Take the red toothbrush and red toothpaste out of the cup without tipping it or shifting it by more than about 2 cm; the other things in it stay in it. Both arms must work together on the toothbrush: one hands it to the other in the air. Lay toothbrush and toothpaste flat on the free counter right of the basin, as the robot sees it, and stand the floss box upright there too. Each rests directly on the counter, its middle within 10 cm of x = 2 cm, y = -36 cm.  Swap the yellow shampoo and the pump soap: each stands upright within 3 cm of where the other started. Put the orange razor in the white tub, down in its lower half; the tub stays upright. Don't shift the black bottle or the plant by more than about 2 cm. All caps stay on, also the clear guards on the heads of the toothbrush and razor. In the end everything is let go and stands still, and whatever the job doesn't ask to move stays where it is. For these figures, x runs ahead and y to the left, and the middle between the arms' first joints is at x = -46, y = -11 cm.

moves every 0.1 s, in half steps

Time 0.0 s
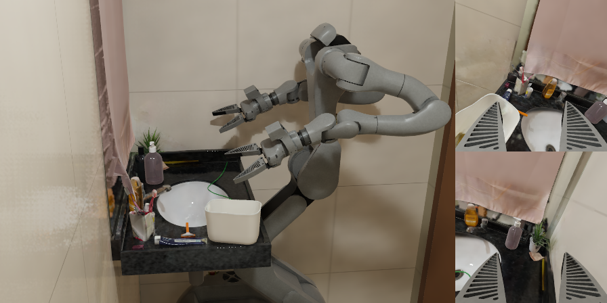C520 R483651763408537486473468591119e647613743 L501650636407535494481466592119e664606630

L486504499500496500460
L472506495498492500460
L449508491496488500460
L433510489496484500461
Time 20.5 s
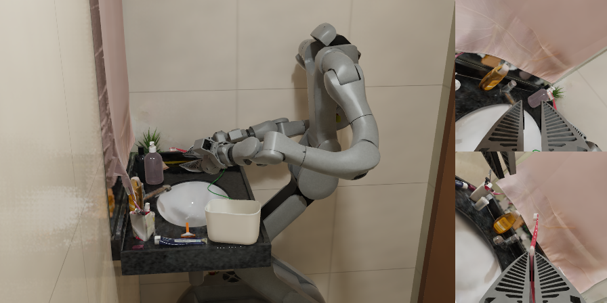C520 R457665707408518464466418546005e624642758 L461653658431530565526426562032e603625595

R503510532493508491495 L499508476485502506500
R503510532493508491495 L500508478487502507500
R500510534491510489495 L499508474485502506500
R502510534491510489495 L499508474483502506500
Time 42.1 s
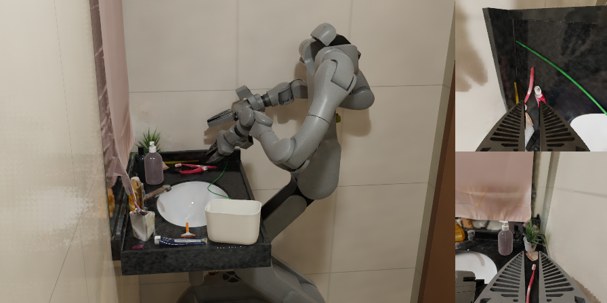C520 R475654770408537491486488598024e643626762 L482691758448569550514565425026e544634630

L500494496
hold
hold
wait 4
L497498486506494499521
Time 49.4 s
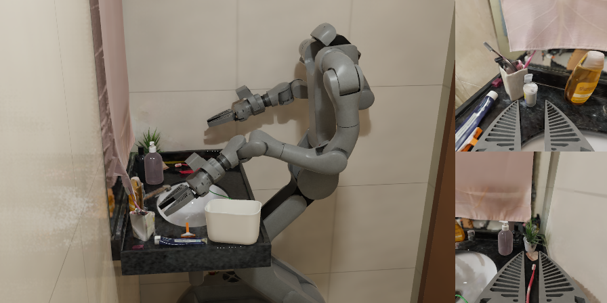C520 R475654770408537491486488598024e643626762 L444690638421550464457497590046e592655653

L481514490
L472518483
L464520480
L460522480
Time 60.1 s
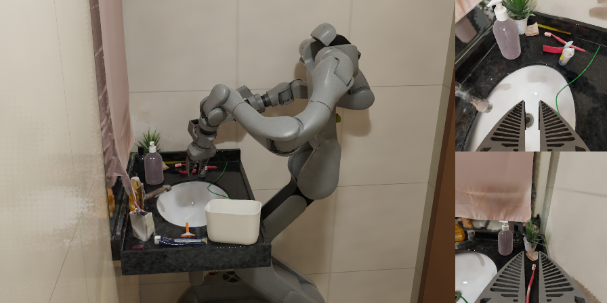C520 R475654770408537491486488598024e643626762 L467681697478586547587496549025e542605601

L475490417484504498500
L482492420486506497500
L482492420486508497500
L484494420486508499500
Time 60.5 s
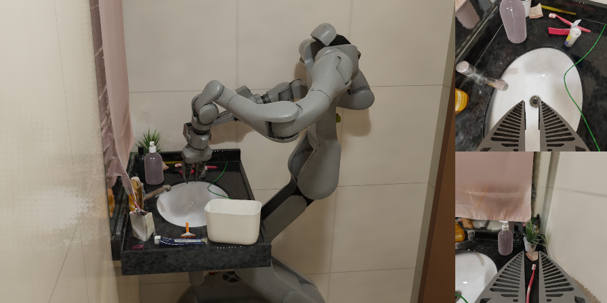C520 R475654770408537491486488598024e643626762 L466682682484591539590497544025e540591597

L486492422488510499500
L490496423488512499500e504440484
L490494421488514499500e507444487
L486488422490514501500
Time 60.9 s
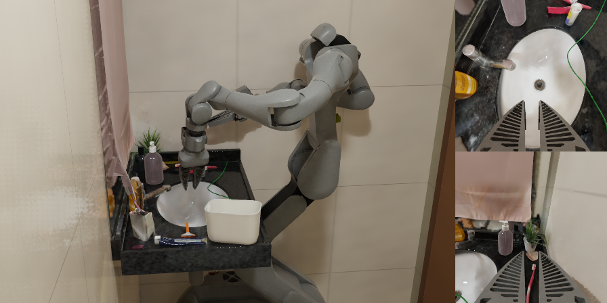C520 R475654770408537491486488598024e643626762 L466682667490594533593497536025e541581594

L494494423490516499500
L500500424490516499500
L500498424492516499500
L502500424492518497500
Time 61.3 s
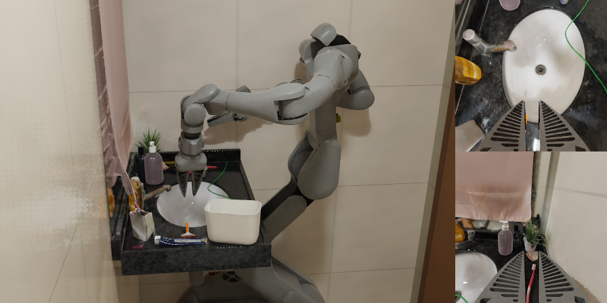C520 R475654770408537491486488598024e643626762 L467683652495596528597498525025e544576592

L502502424490518497500
L502504424490518499500
L501516430490516499500
L503526436492514497500e496486502
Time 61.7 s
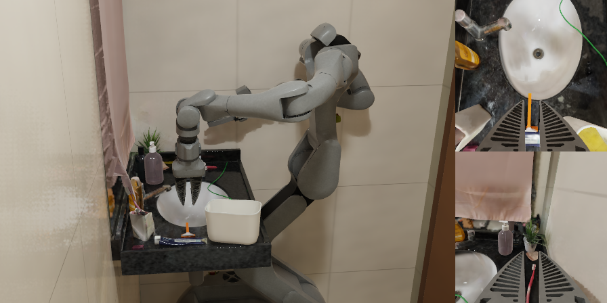C520 R475654770408537491486488598024e643626762 L469686638500598522599497513026e545574591

L502522460494508497500e493484505
L488514477498504502500
L493526487
L501534488498504498500
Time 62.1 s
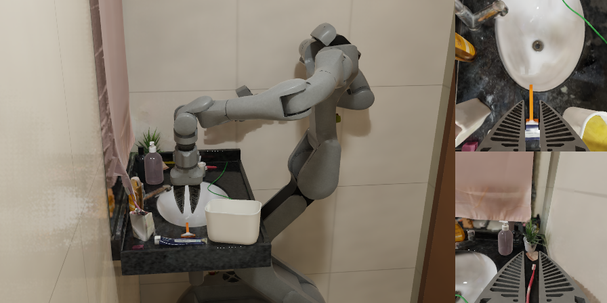C520 R475654770408537491486488598024e643626762 L467690634501598520599497510026e544573592

L503532490
L501524490
L503522492e491490507
L503520494e489488507
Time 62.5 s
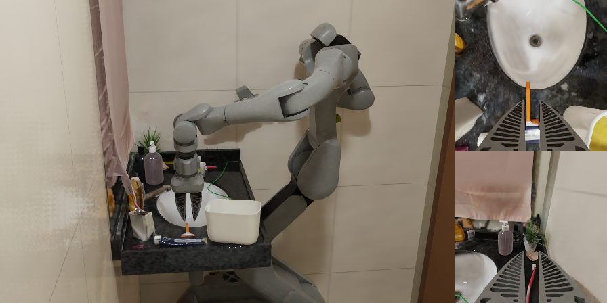C520 R475654770408537491486488598024e643626762 L469695632502598520599496509026e542574593

L488504499
L494508499
L502514500
L504516500
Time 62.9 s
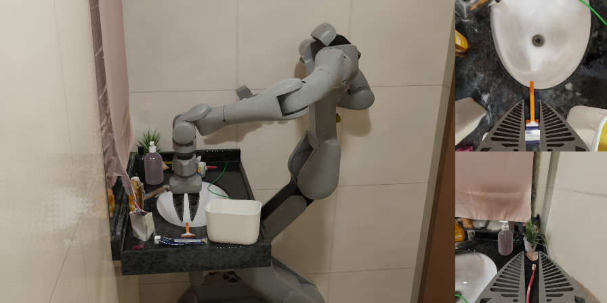C520 R475654770408537491486488598024e643626762 L467696632501598520600497509026e541573594

L504514500
L504510500e494492503
L504506500e496490504
L494496499
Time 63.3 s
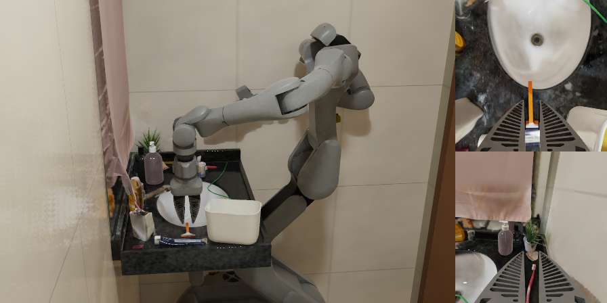C520 R475654770408537491486488598024e643626762 L468697632502598520600496509026e540573594

hold
hold
hold
L502506498
L500510498
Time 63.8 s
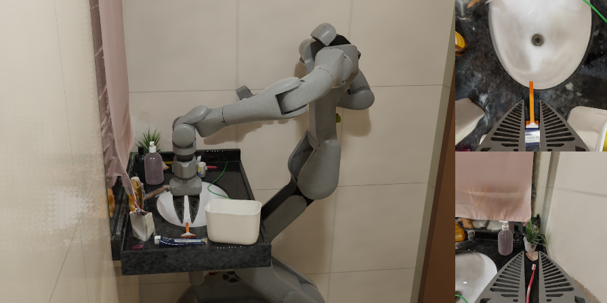C520 R475654770408537491486488598024e643626762 L467697632502598520600497509026e540573594

L500516498
L502520498500498500500
L502522498
L504522500
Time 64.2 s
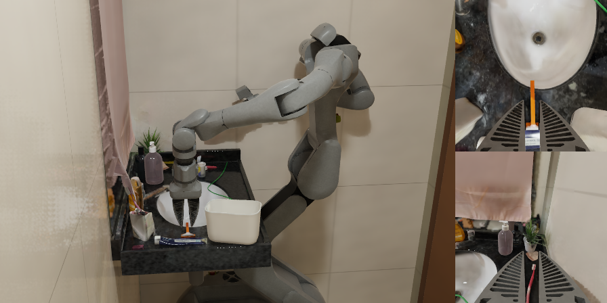C520 R475654770408537491486488598024e643626762 L467701631501598520599497510026e540574595

L504520502
L504518504
L502514504e491494507
L504510502e491492505
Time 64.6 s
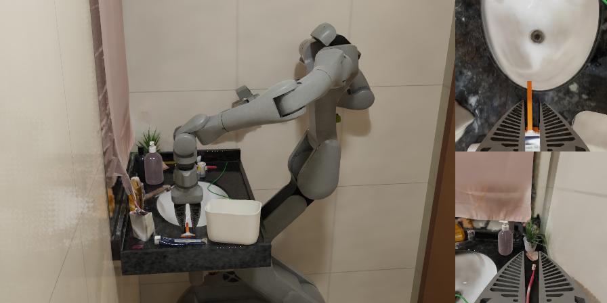C520 R475654770408537491486488598024e643626762 L468704632502598520599496510026e538575596

L492498501
L496500500
L500504500
L500504500
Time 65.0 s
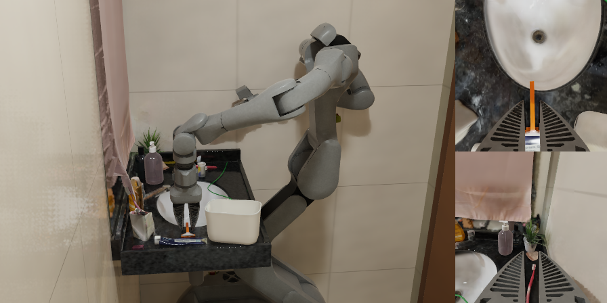C520 R475654770408537491486488598024e643626762 L467704632501598520599497510026e538575596

L502504500500498500474
L502504500500498500474
L504502500500500500492
L504502498500500500493
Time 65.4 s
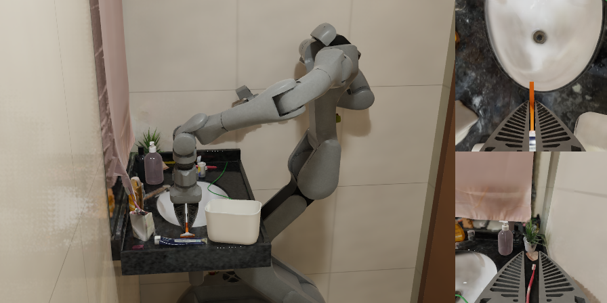C520 R475654770408537491486488598024e643626762 L467704632501598520599497510007e538575596

L504502498500500500493
L502502498500500500493
L502494498
L502486498
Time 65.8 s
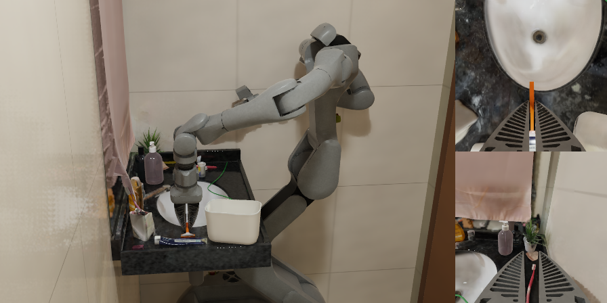C520 R475654770408537491486488598024e643626762 L467704632501598520599497510007e538574596

L500480500
L498476500
L498474500
L496478500e498482502
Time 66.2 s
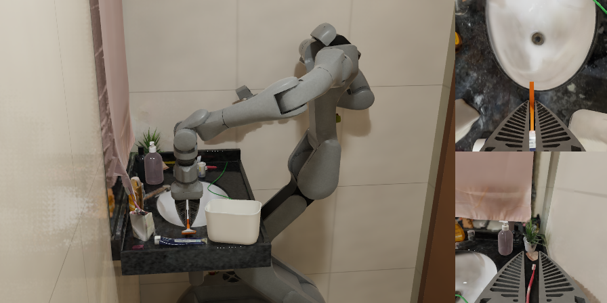C520 R475654770408537491486488598024e643626762 L468701632502598520599496510007e539573595

L494486499e496486504
L488488501
L492492503
L494494503
L494494501
L494494501
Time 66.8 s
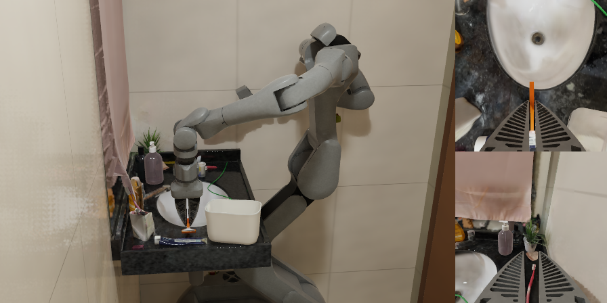C520 R475654770408537491486488598024e643626762 L468700632501598520599497510007e539571595

L496496502
L496498502
hold
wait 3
L502484500
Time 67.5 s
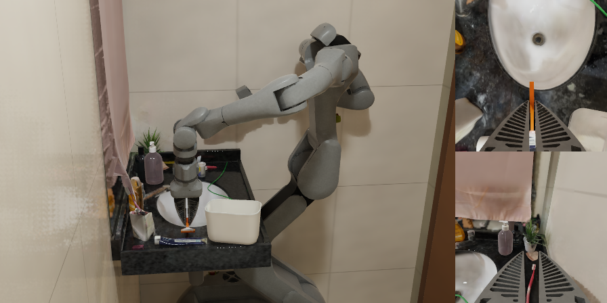C520 R475654770408537491486488598024e643626762 L467699632501598520599497510007e539570595

L506466501
L510446497498490498493
L511434493498482498493
L507438491496472498493
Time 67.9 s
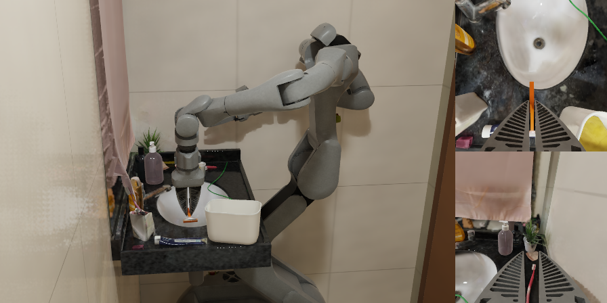C520 R475654770408537491486488598024e643626762 L468689632500598519598496519007e542566593

L505448486496464498493
L504460484496462498493
L504466482494460497493
L504470484494460495493
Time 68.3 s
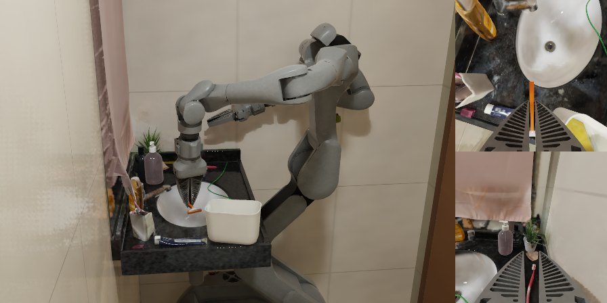C520 R475654770408537491486488598024e643626762 L468680629497599517589495545007e544563592

L503472486496460496493
L503472486496462496493
L508476485494462495493
L510478485494460495493
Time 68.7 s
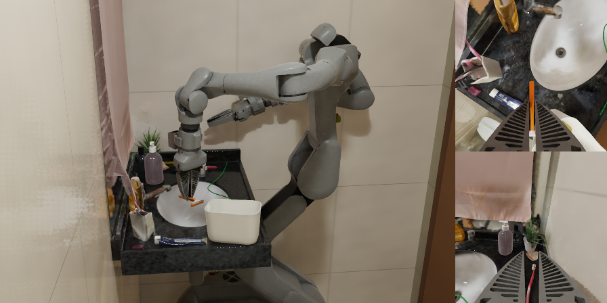C520 R475654770408537491486488598024e643626762 L467674627494599513574495568007e544560593

L514480483494460495493
L520484482495460493493e490442521
L505464476494460497493
L505454474494460501493
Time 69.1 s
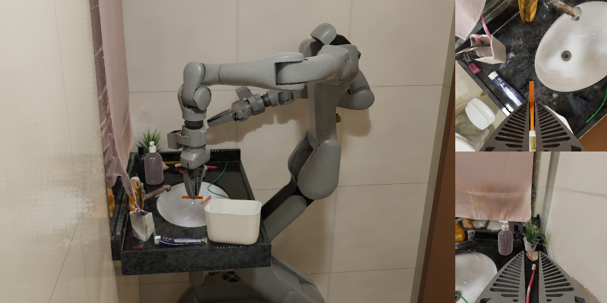C520 R475654770408537491486488598024e643626762 L471672625497599511553493584007e543553596

L513454471492458501493e511440511
L533464469492460499493e526454497
L547468471494462501493
L557480474496472502493
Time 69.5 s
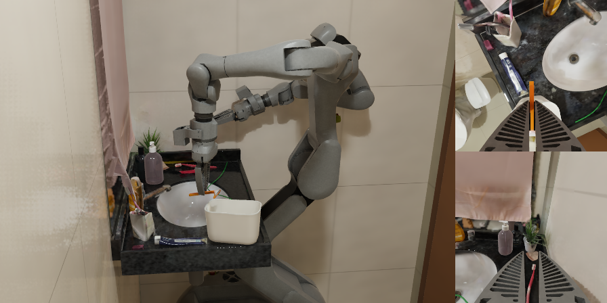C520 R475654770408537491486488598024e643626762 L480667620496600506530496595007e548546595

L561490478498482502493
L564498487500490502493e559488474
L563502491500492502493e561492474
L551504495500494504493
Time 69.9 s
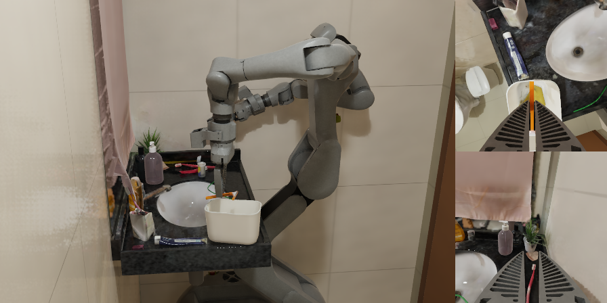C520 R475654770408537491486488598024e643626762 L493668617496600504522497597007e559545589

L553520494500494502493
L547542497
L534556500502496500493
L524570499e498516496
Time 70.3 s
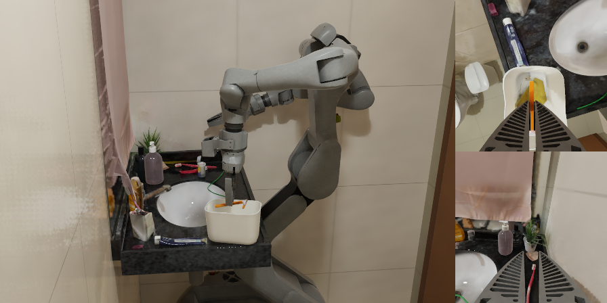C520 R475654770408537491486488598024e643626762 L501677615495600504519497598007e566550585

L516576504e481510504
L496564504
L504570502
L508574501
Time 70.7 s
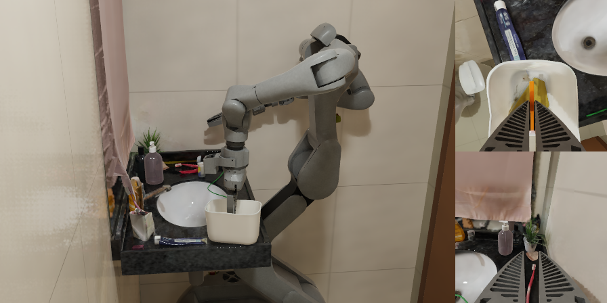C520 R475654770408537491486488598024e643626762 L501690616494600504519497598007e561553586

L506576501
L508558501
L508540501
L504520498500500498515e483498508
